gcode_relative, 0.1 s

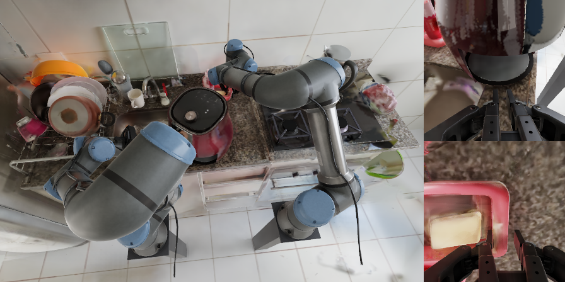R 713 -131 26, -8 3 -100, -37 -93 0, 31. L 345 244 134, 24 -77 -59, -96 -29 -1, 13. Camera -148 41 968, 51 -3 -86, -10 -99 -2

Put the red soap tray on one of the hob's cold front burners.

T1 G91 G1 X-0.2 Y0.0 Z-1.9 A0.0 B0.0 C0.0 S31.2
T2 G91 G1 X0.0 Y0.0 Z0.0 A0.0 B0.0 C0.0 S12.5
